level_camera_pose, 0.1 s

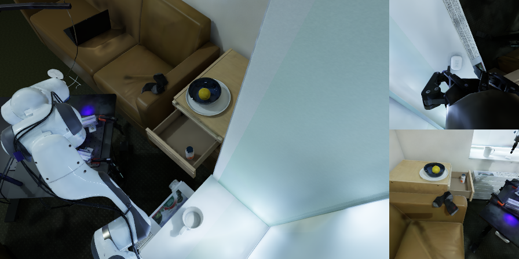R -214 1119 -21, 0 100 2, -28 -2 96, 72. Camera 1434, 0 89 46, 100 0 0
R447780245500600502472498596072

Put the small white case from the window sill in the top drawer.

R448789242500600500475500597071
